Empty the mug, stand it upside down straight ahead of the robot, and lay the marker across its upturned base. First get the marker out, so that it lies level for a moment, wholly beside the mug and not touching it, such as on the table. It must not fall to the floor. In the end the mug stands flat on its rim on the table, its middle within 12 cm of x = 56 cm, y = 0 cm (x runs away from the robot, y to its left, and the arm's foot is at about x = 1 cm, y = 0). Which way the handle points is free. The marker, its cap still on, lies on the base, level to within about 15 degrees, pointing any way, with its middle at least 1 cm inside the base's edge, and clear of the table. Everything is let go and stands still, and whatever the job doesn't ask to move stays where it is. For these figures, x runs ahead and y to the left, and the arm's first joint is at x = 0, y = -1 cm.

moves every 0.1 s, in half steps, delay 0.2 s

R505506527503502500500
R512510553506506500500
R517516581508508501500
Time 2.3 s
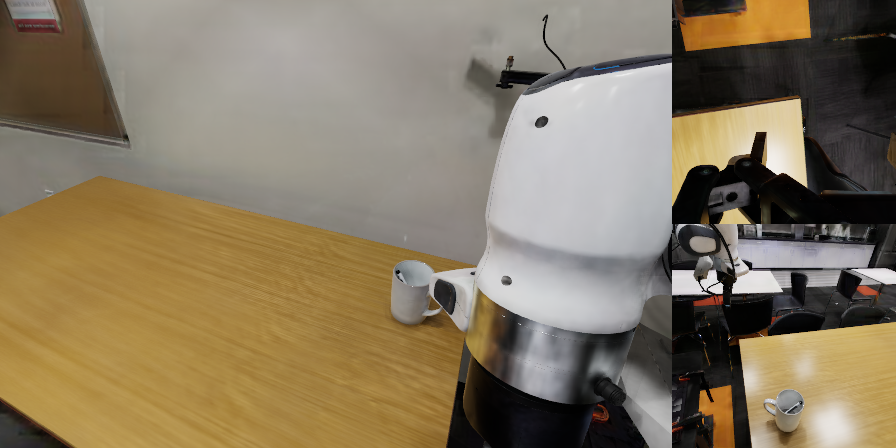C532 R530593278496597476451477416088e644483297

R521516601511508501500
R524514607511508504500
R520506581510506505500
R521506579510506505500
R523506584511506504500
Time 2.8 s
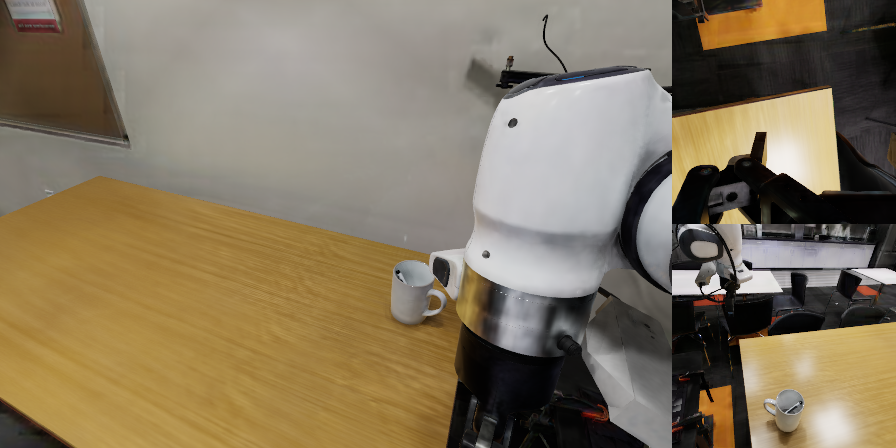C532 R532596292496598480446481418088e645483298

R525508595512506505500
R519506576510504505500
R521506579510504505500
R523506584511504504500
R525508595512506505500
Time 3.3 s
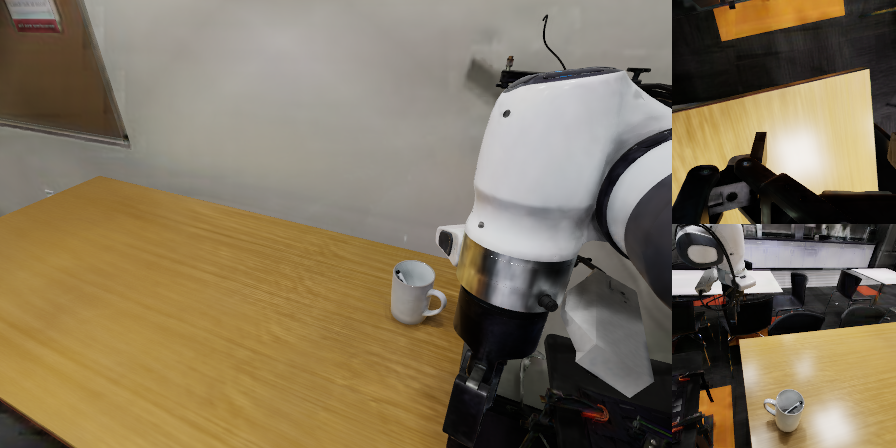C532 R535598305495599484442484420088e646484297

R520504575510504505500
R521506579510504505500
R523506584511504504500
R525508595512506505500
R520506575510504505500
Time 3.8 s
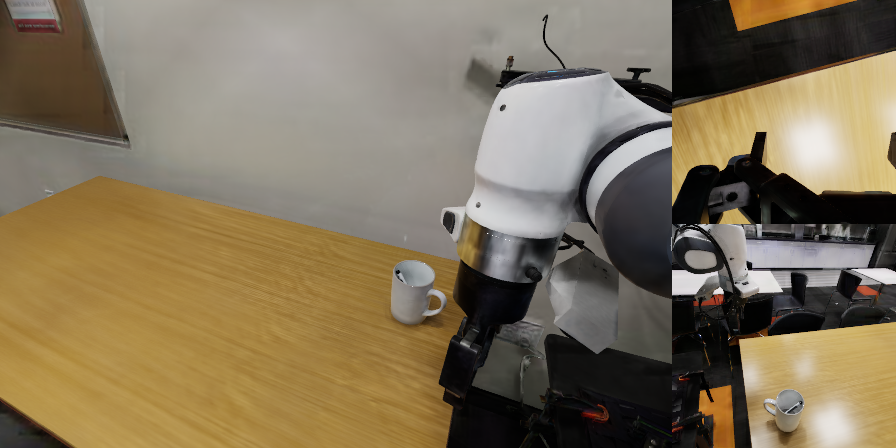C532 R538600318494599489439487422088e647484297

R522506577510504505500
R521508582511504504500
R525510595511506504500
R519508576508504503500
R519512579508504503500
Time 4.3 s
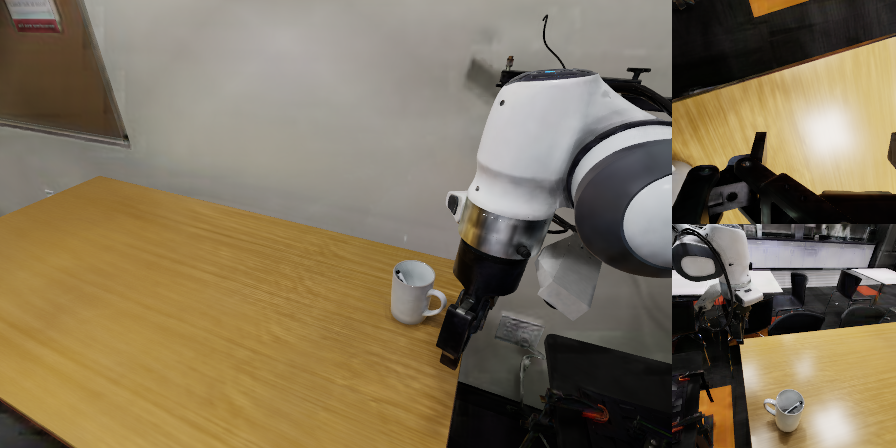C532 R542602334492600495435491424088e647484298

R517516583511504504500
R520518596513506502500
R518516575510504502500
R517518578510504502500
R516520582510504502500
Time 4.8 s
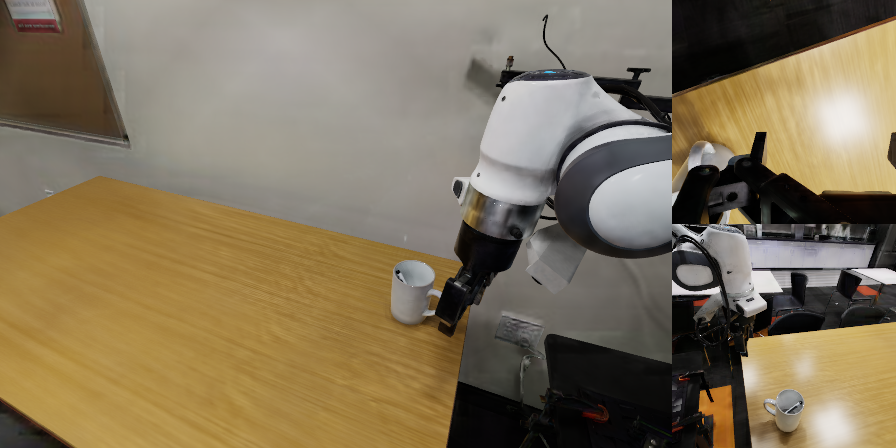C532 R546604348491600500431493428088e645483299

R519522595511506504500
R516518576510504502500
R516520579510504502500
R514522583510504502500
R515524590511504504500
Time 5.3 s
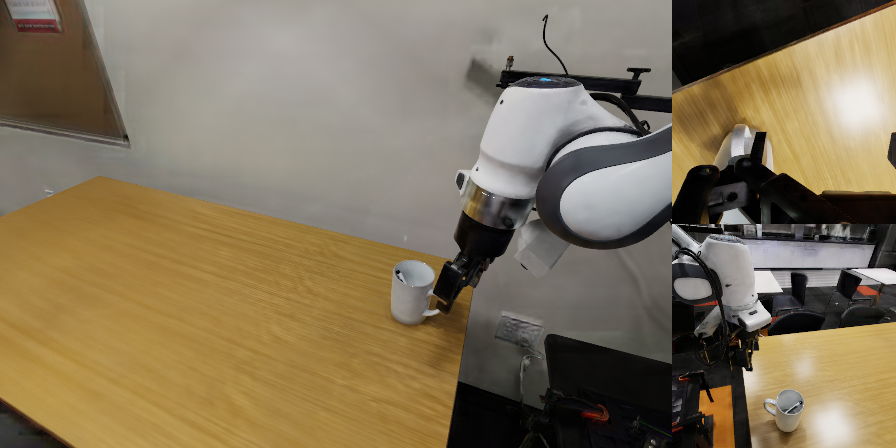C532 R549608361490599505428496431088e641483302

R512520577510504502500
R509520572508504501500
R504516563508502501500
R502514560507502502500
R502514554507502502500
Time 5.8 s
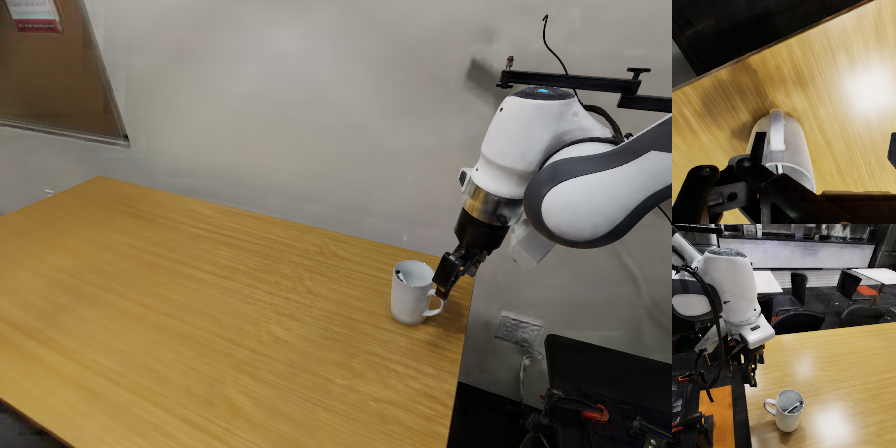C532 R551611372489599509425498433088e638483305

R502512548507502502500
R501510544506500500500
R502506538
R500504537506500500500
R500504537506500500500
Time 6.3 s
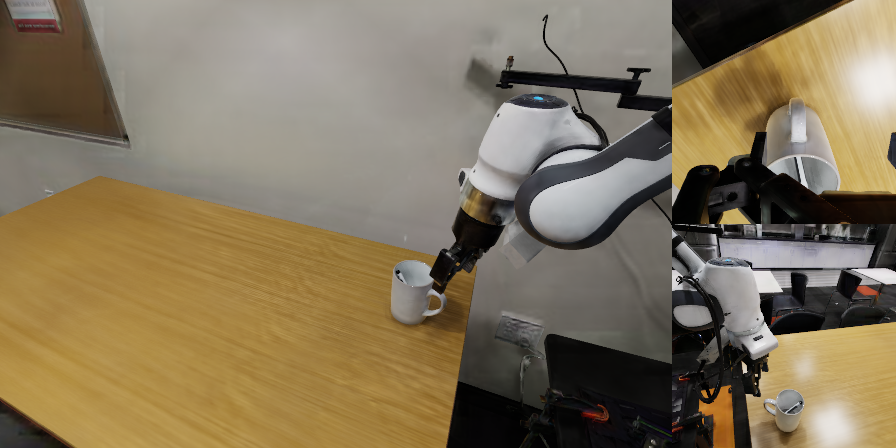C532 R552614378488599512424498435088e634483308

R502504536506500500500
R501504531
R500502524
R499500520
R497498518
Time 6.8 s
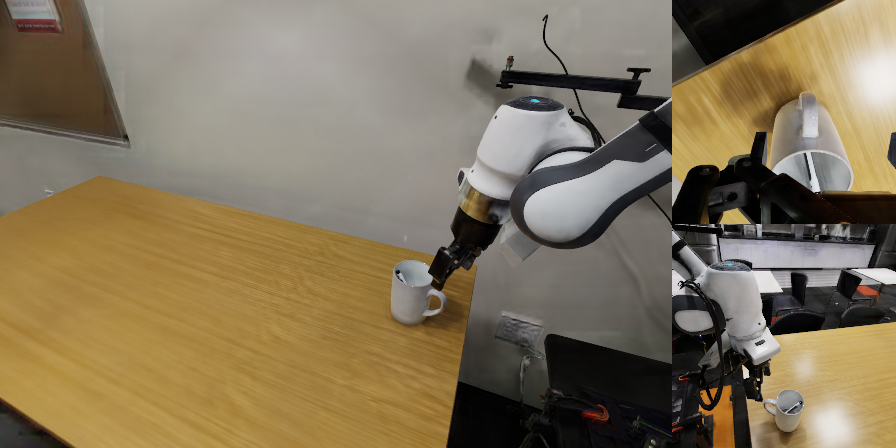C532 R553615381488598513423499436088e632484310

R497496518
R497496518
R500498516
R501500510
R501500504
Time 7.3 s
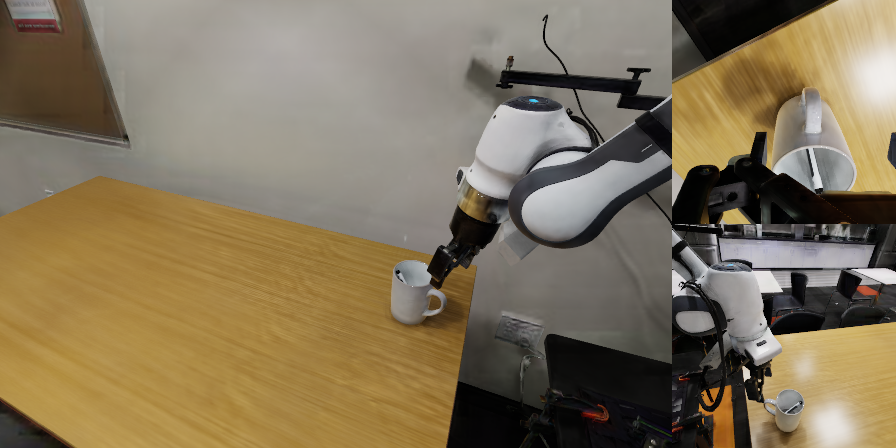C532 R553615383488598514423500436088e632484310

hold
hold
hold
R497528503500496500460
R493550504500494500460
R491562505500494500460
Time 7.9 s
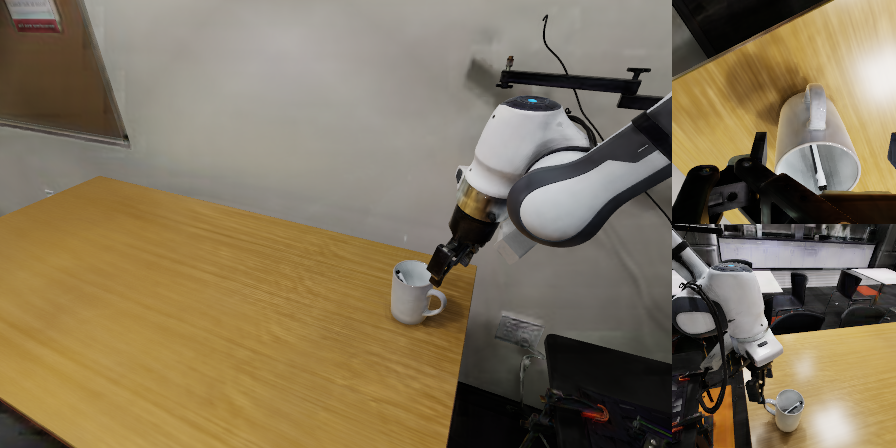C532 R552615384488598515424500435085e630484312

R493566504500496500469
R493560504500498500478
R495548504500498500488
R495538504
R494530505
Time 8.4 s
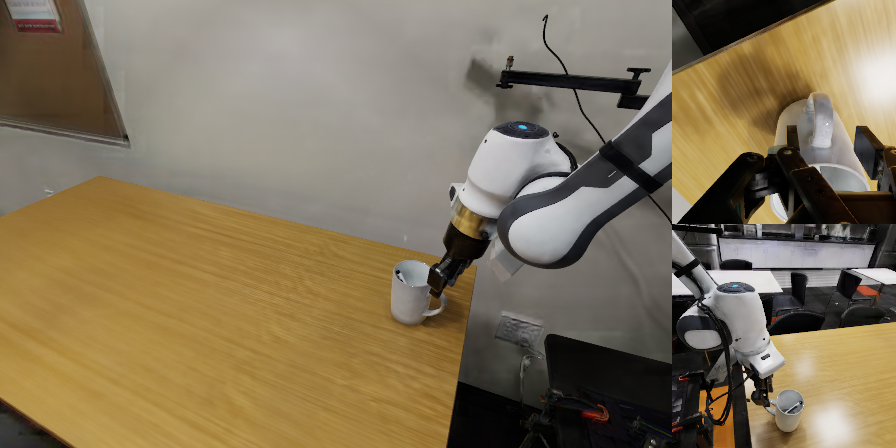C532 R551626385487598515426500433044e624486317

R494524505
R495520504
R495520504
R495520504
R497516503
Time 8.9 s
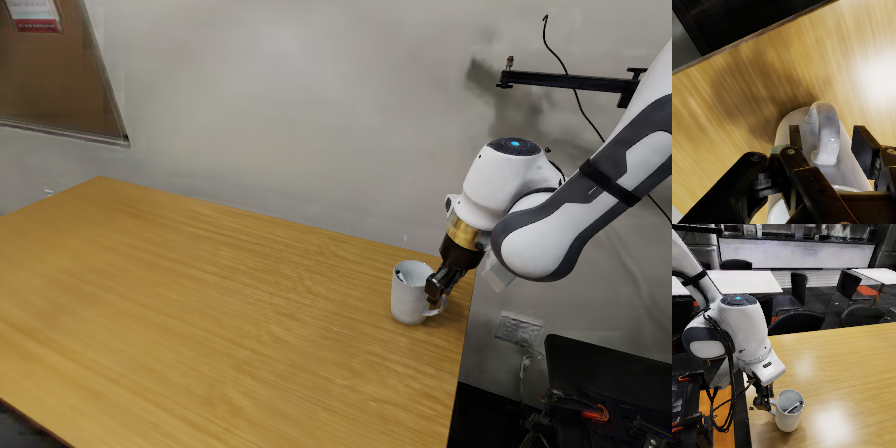C532 R551631385487598515426500433044e619487321

R497512503
R498506501
hold
hold
hold
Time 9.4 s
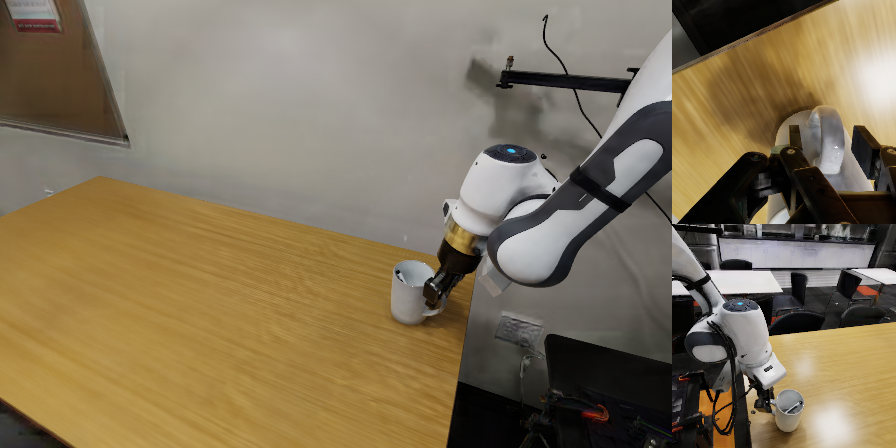C532 R550633386487598515426501433044e618488322

hold
R497498500498500501460
R494498502498502501460
R496498501498502501460
R496500498497502500469
R497500497497502500479
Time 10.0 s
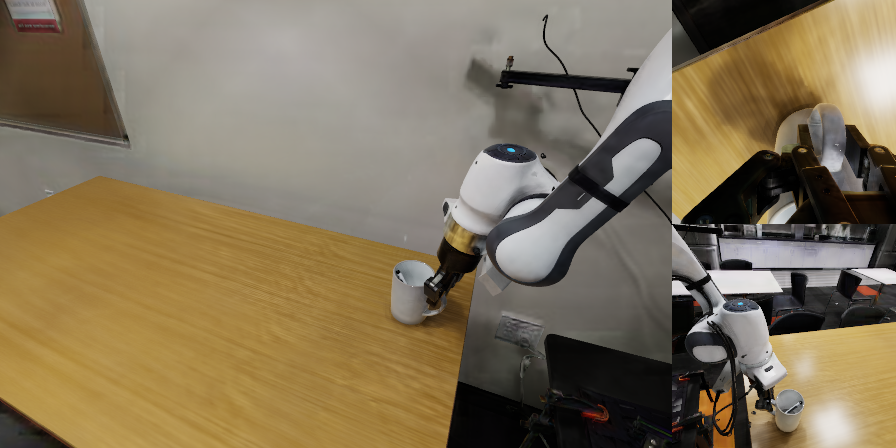C532 R550633386487598515426500433021e618488323

R497502497497502500483
R497502497497500500483
R497502497499500498483
R496484495493506495490
R496468495488510489490
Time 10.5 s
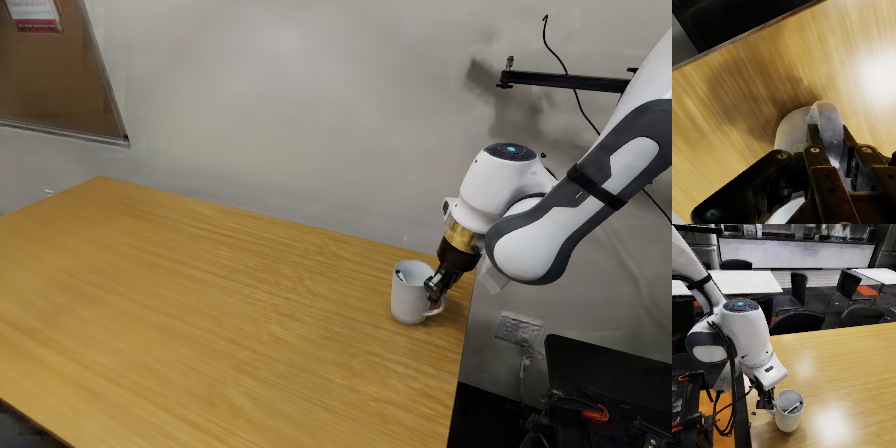C532 R550633387486598515426500433017e617488322

R491450492479520482490
R486436491470528478490
R478432487466534476490
R470432489466536476490
R464442492465536478490
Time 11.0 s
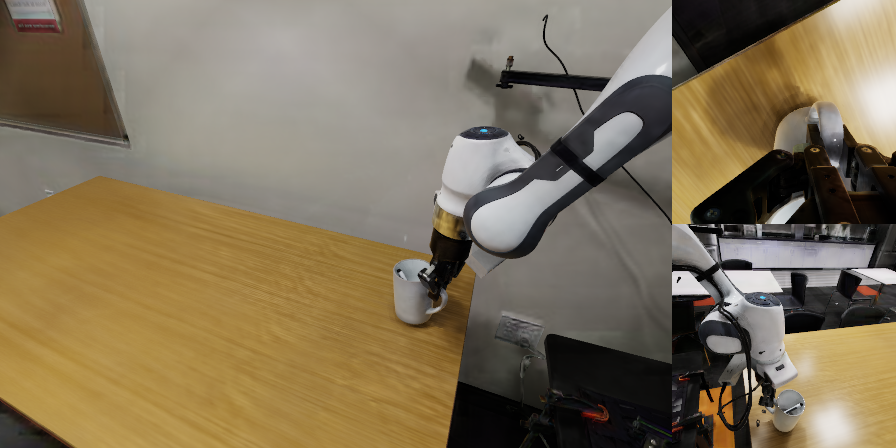C532 R549627385499600501419500441017e617488323

R459456493465536478490
R456470496463536479490
R453476498460536479490
R453480501460538479490
R454480505459538480490
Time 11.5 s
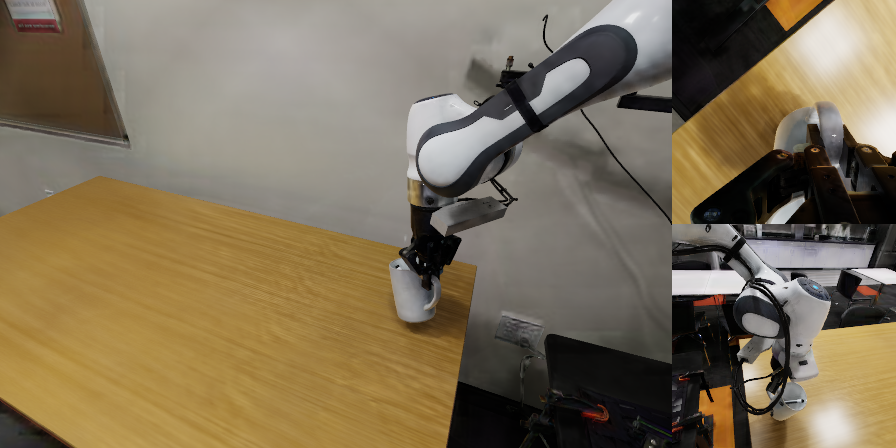C532 R543619381509597475409498458017e611492327

R454482508457538481490
R456482507457538481490
R456484507457538484490
R454486505456536486490
R456488504454536487490
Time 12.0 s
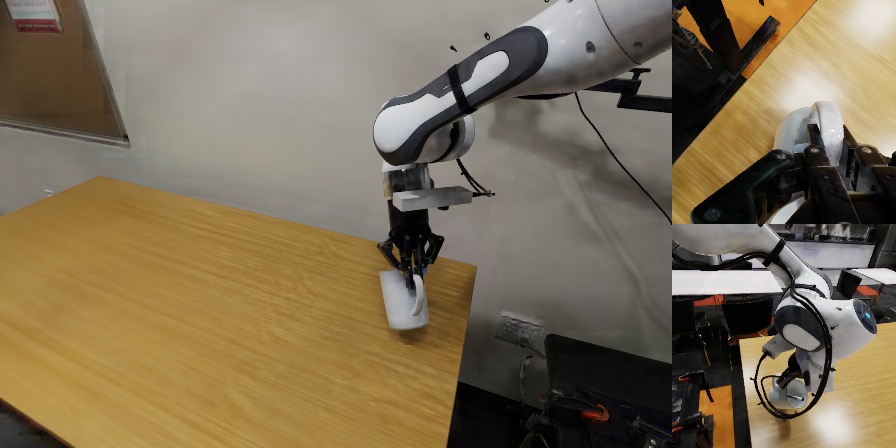C532 R535617379508585448402497479017e602501338

R456490504454536487490
R457492503454536490490
R457494500452536491490
R460498500452536494490
R463500500451534495490
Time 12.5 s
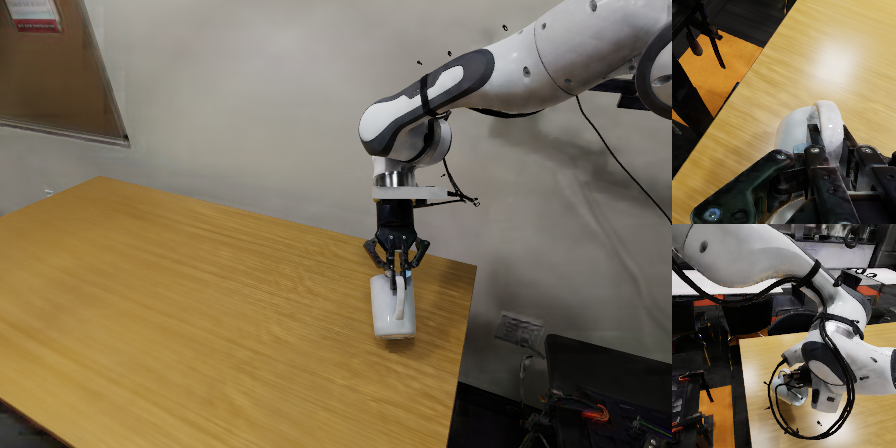C532 R527618378497566425400496501017e596513350

R467508499452534497490
R472512501453532498490
R482504500465524496490
R487502501468520496490
R489496499472516495490
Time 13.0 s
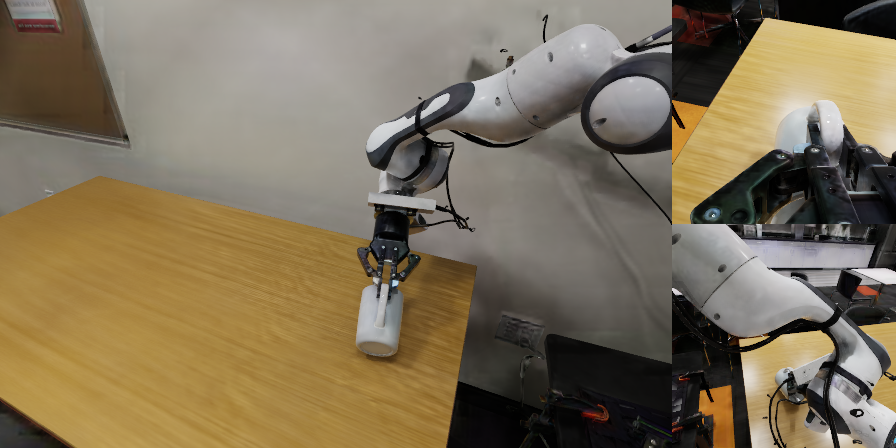C532 R520623378478543412403495522017e595525360

R490496498475514495490
R492498497475514495490
R495498497478512496490
R497502497482510495490
R500504497483508493490
